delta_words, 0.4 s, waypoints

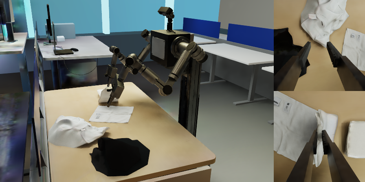R -241 697 2015, -24 96 -14, -34 6 94, 9. L -174 614 1455, -44 89 9, -12 -16 98, 33. Base. Head 0 50. Camera 862, 0 34 94, 100 0 0

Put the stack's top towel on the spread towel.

R right 30 down 23 near 139 tipnear 2 ccw 1 tipright 1 close 9 L right 0 tipaway 0 B500500500
